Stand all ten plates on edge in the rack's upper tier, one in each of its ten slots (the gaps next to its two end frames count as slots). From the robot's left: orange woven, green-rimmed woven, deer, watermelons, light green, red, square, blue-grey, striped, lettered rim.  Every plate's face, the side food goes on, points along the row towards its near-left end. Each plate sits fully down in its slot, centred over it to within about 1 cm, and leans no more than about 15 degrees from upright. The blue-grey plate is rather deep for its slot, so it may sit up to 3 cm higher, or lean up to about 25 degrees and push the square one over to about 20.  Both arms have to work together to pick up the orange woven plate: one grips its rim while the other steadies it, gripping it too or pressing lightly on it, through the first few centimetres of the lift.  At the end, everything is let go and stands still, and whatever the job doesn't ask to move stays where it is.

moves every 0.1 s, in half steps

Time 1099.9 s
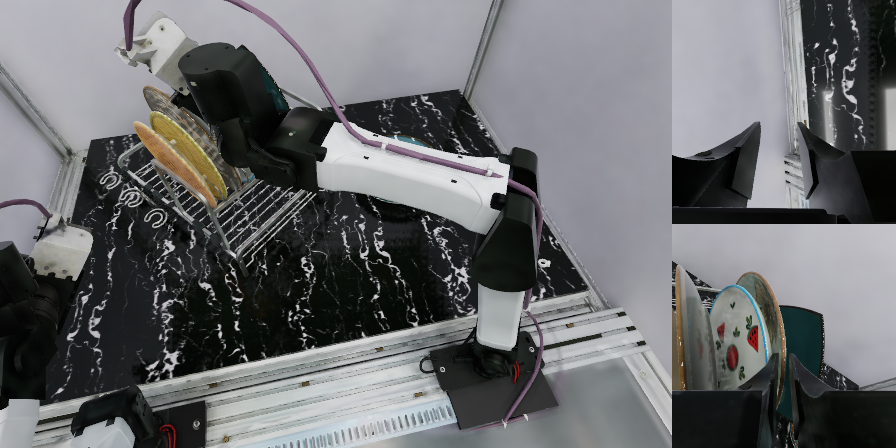C555 R456584374456509589573445541007 L381630307444554562574567508036

R506500471
R506504473503498496494
R506510473
R505512475501498494494
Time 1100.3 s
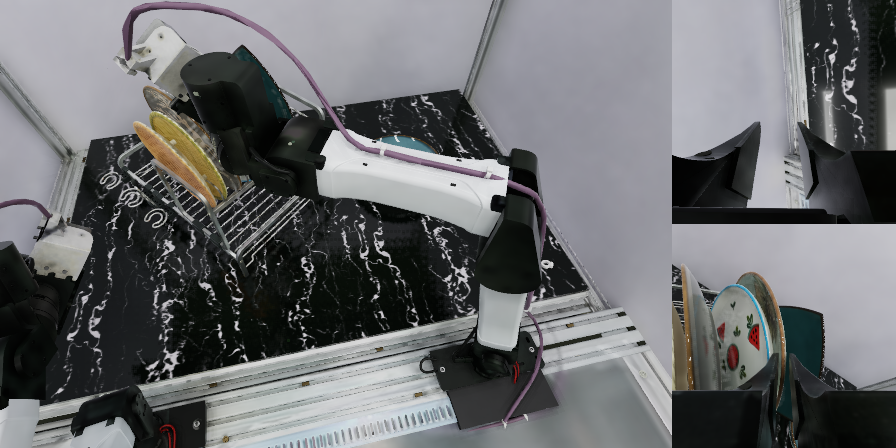C555 R456584373456506590573445539007 L381630307444554562574567508036

R505518476499498494494
R502524478498498491494
R504526478498498491494
R504532480496498489494
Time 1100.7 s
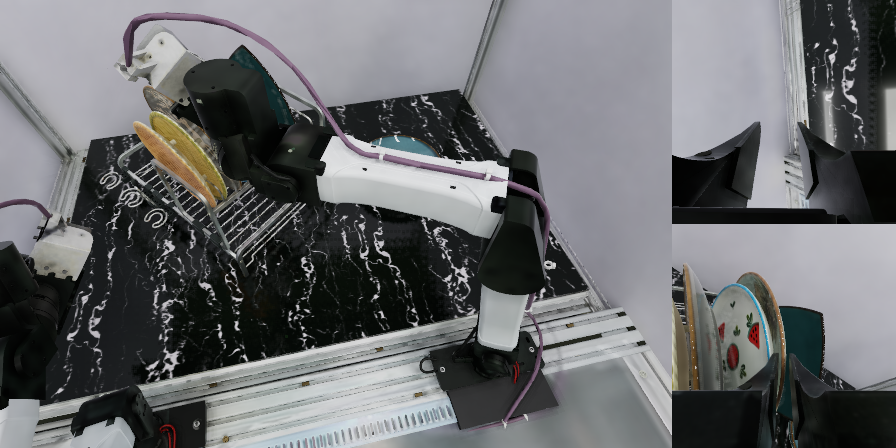C555 R456584372456504590573444538007 L381630307444554562574567508036

R504536480496498489494
R502540482495498487494
R502544482493498486494
R501550484493498484494
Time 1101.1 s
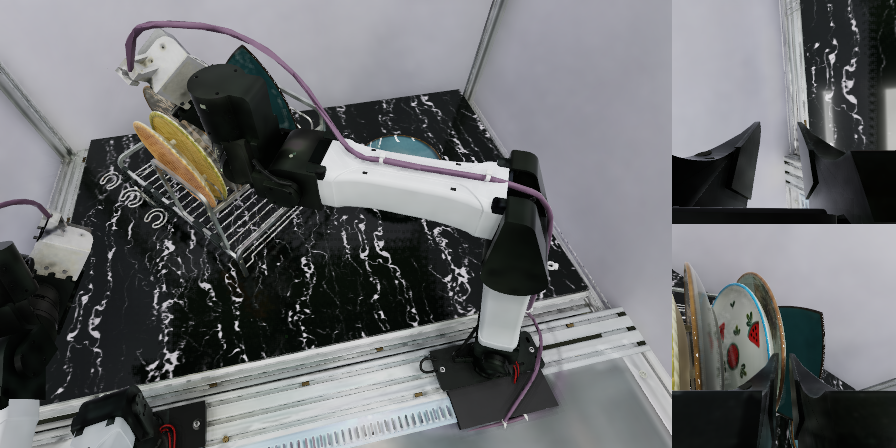C555 R456585372456503590574444538007 L381630307444554562574567508036

R501554484491498484494
R501558486491498482494
R501564486490498480494
R501568486490498478494
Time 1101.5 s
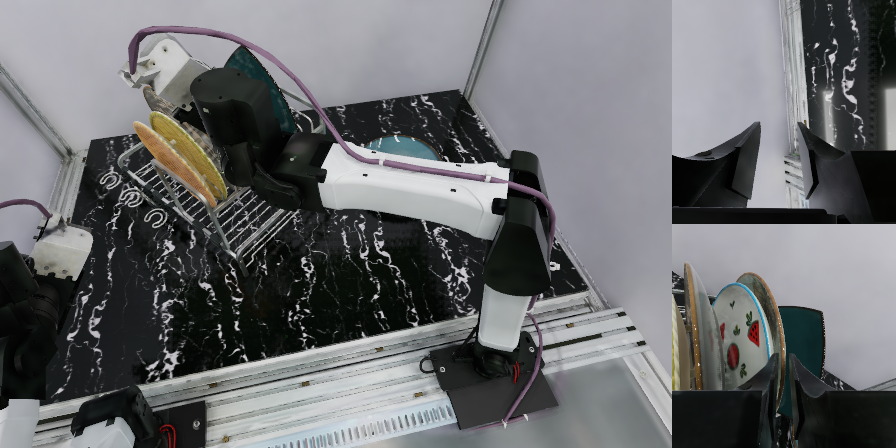C555 R456585371456502590574445537007 L381630307444554562574567508036

R502572488488498477494
R502578490487498475494
R502580492485498474494
R505584495482500476494
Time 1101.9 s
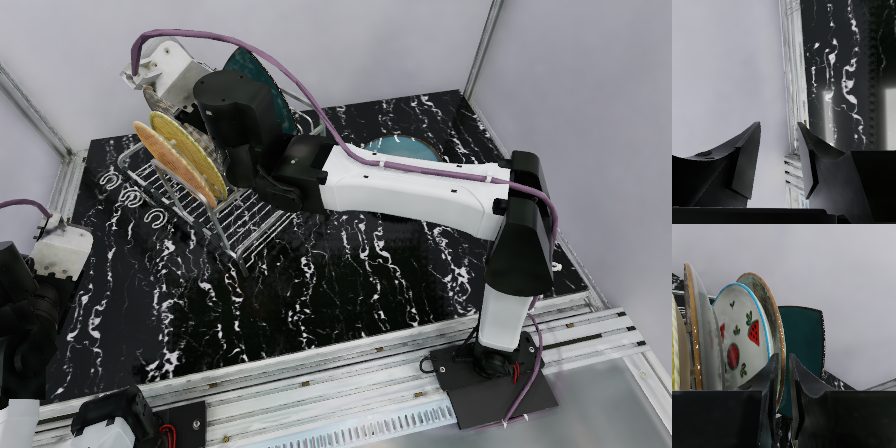C555 R457585371456501590575445537007 L381630307444554562574567508036

R508586500478500477494
R510588500476500477494
R510586502473498480494
R511568504476498487494
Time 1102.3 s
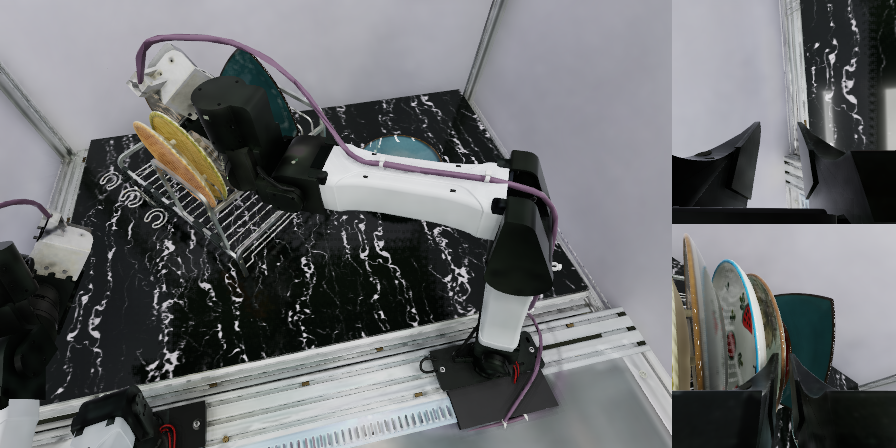C555 R457590372457507590573445540007 L381630307444554562574567508036

R511556506477498491494
R512546502479498492494
R513540498481500492494
R511538498483500492494
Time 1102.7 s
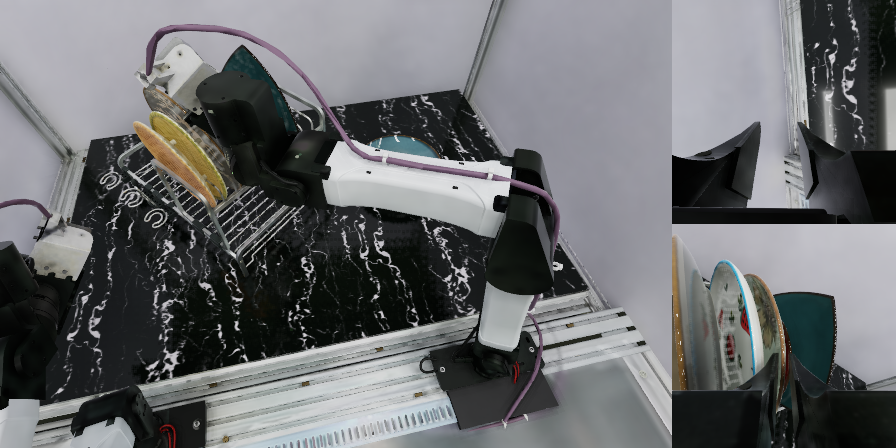C555 R458590373456508590575448541007 L381630307444554562574567508036

R511538496484500491494
R509538496484498489494
R509538496484498489494
R509538496486498489494
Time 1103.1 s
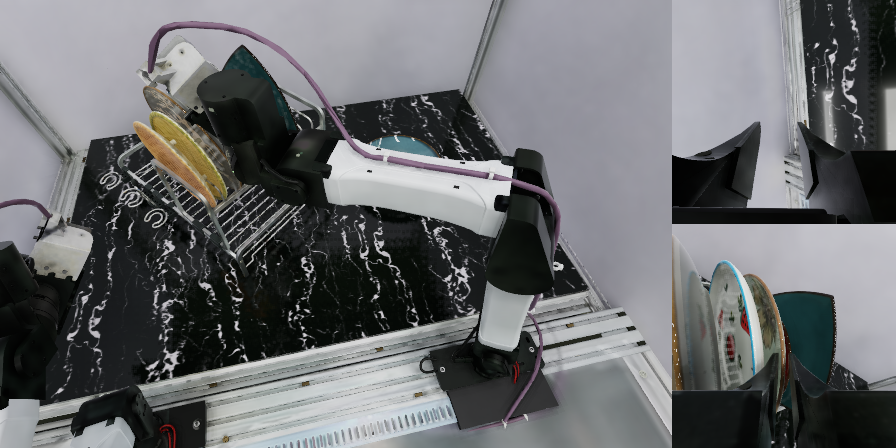C555 R458590373456508590575449541007 L381630307444554562574567508036

R509538494486498489494
R509538494486498489494
R507538493486498487494
R507538493486498487494
R509538494486498487494
R507538493486498487494
R507538493486498487494
R507538493486498487494
R507538493486498487494
R507538493486498487494
R507538493486498487494
R507538493486500487494
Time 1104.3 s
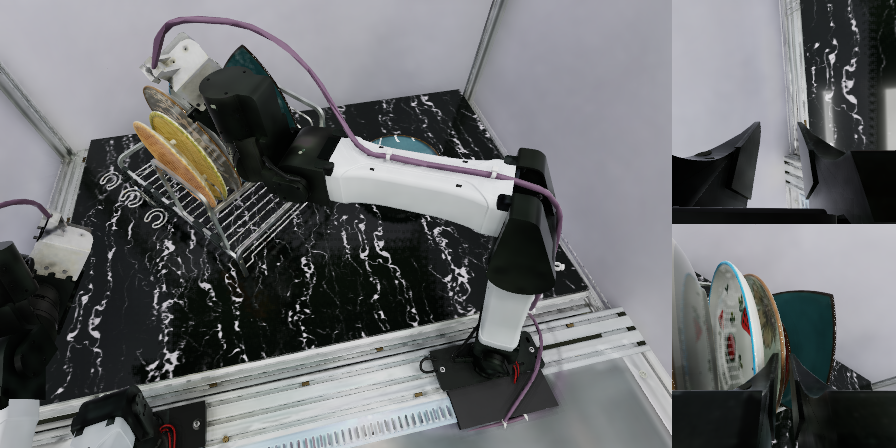C555 R459590374456509589576451543007 L381630307444554562574567508036

R506538491489500485494
R506538491491500484494
R504538491491500482494
R506538491491500482494
R506538491491500482494
R506538493491500482494
R506538493491500482494
R506538491491500482494
R504538491491500482494
R511518498496504489494
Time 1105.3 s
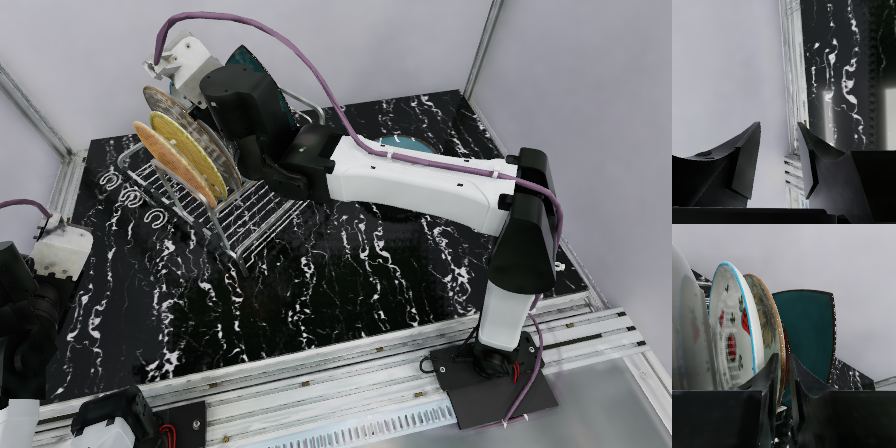C555 R459590374456510589577452543007 L381630307444554562574567508036

R519498506499508496494
R519496506499508496514
R521496506499506496512
R523492499499506494511
R519492488500502492500
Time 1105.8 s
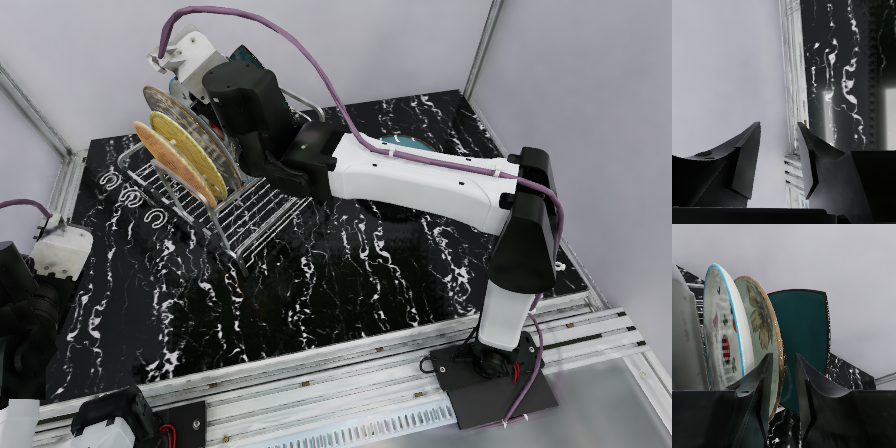C555 R460589375458509590579454541018 L381630307444554562574567508036

R518478463500502490500
R520468443500502490500
R523456419497500485510
R526442401495496483510
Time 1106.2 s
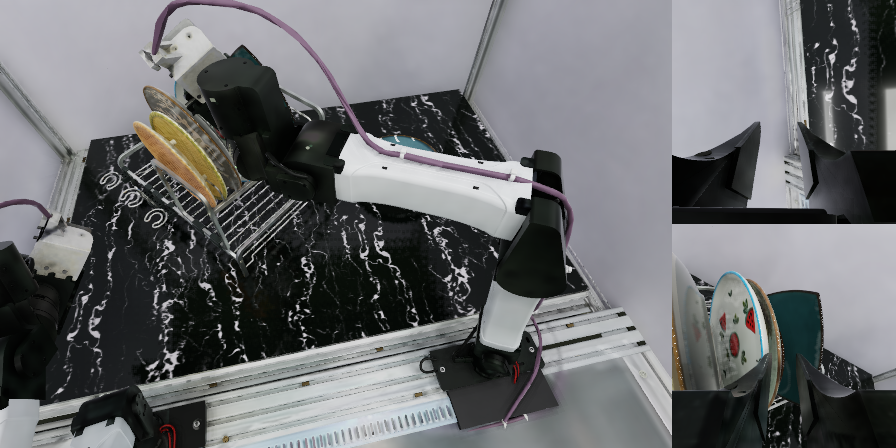C555 R461584369457509590579455542024 L381630307444554562574567508036

R557466422490500490508
R587500453482506496500
R598534479480510498500
R598564500477514501500
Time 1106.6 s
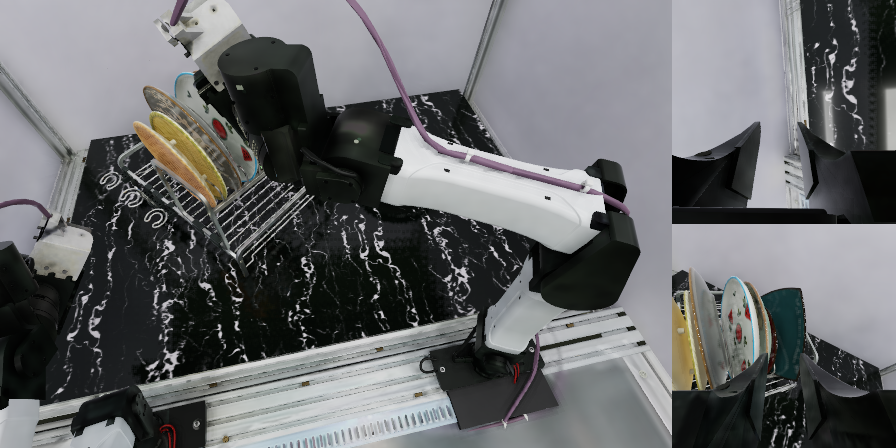C555 R471576360456509589582465544028 L381630307444554562574567508036

R591584514477514503500
R582592519477512501500
R578590520476510505500
R574578519477508512500
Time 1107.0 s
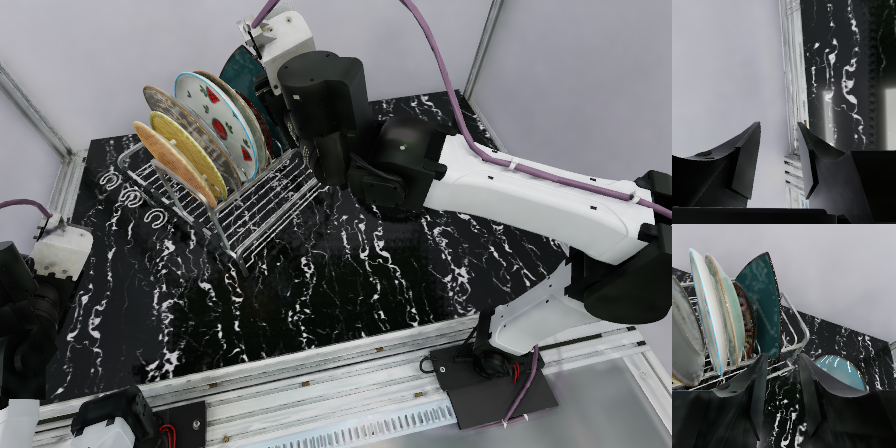C555 R484584363462514591589477540028 L381630307444554562574567508036

R570574518479506514500
R569576520478506516500
R567576520480506516500
R562576519480504516500
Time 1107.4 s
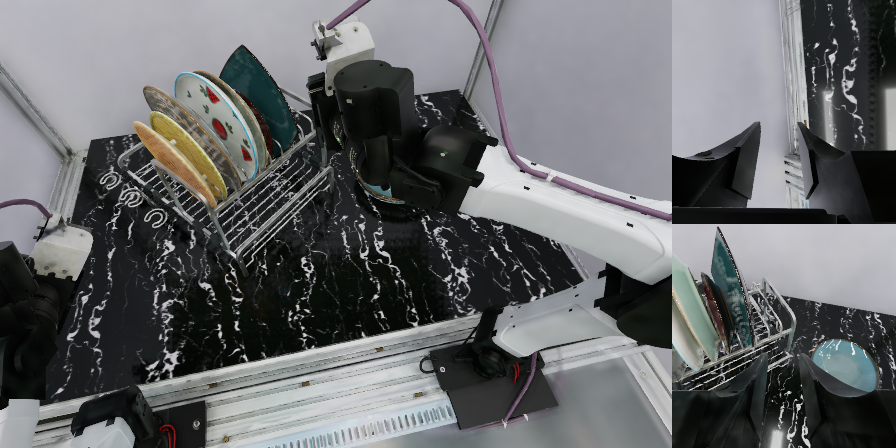C555 R497590368466516593593493535028 L381630307444554562574567508036

R563576521478504516500
R561574521478504518500
R559576520478502518500
R560580518478502518500
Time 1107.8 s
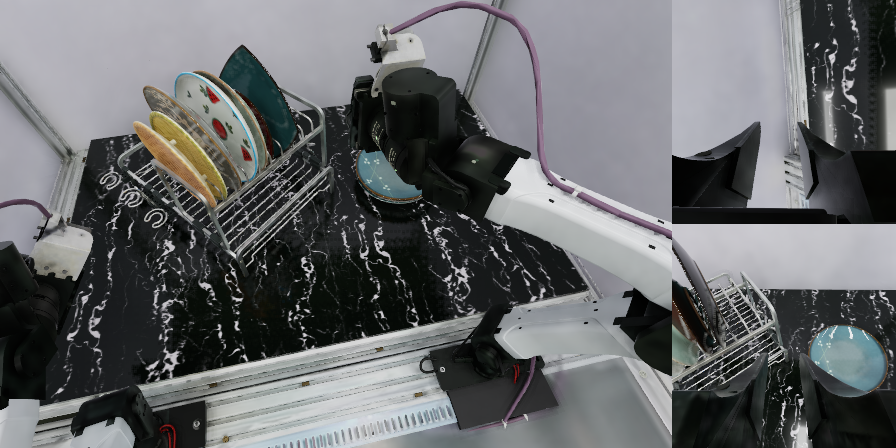C555 R509597372469518593595509529028 L381630307444554562574567508036

R560582518478502520500
R556578517478500518500
R556578517478500520500
R556578517476500520500
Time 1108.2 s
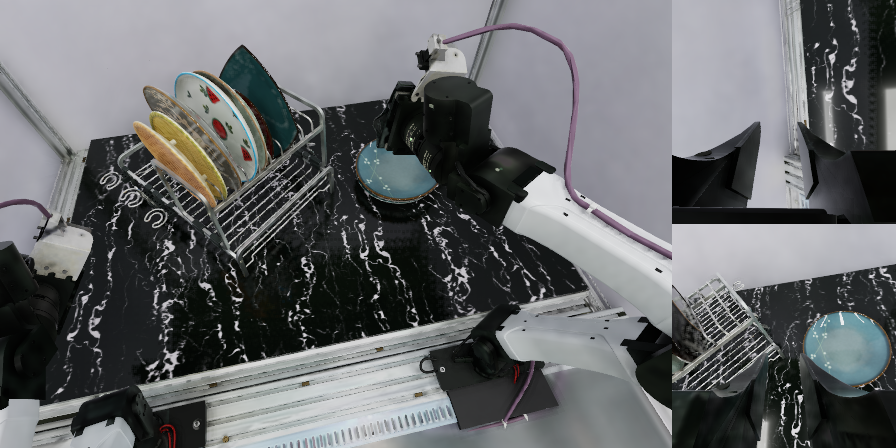C555 R522603376472521594594525522028 L381630307444554562574567508036

R554580517476498520500
R554582517475498521500
R554582517475498521500
R550580516475498521500
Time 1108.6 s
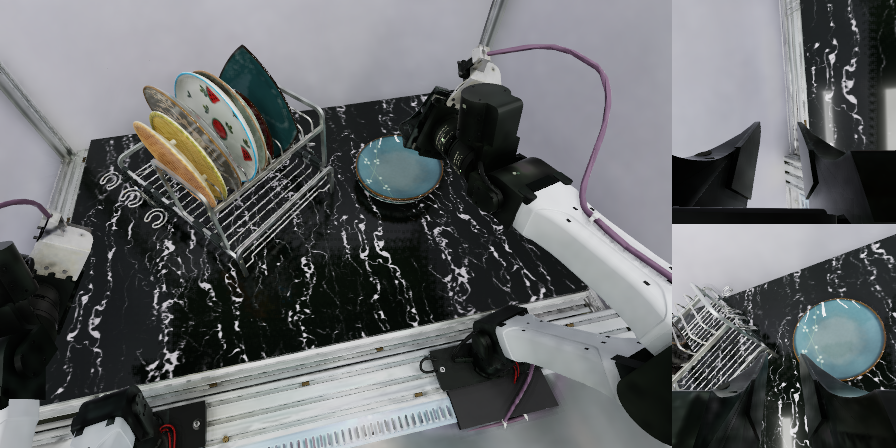C555 R534611381475524594591540513028 L381630307444554562574567508036

R550578516477496524500
R550578516476496526500
R550578514477496524500
R550580516474496525500
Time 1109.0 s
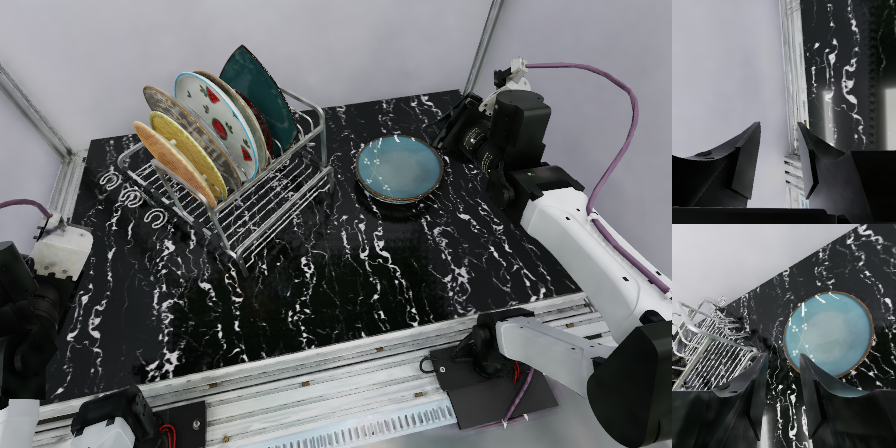C555 R546616385477527594584554506028 L381630307444554562574567508036

R547584518474496525500
R545588517472496525500
R547592518472496527500
R547590518474496527500
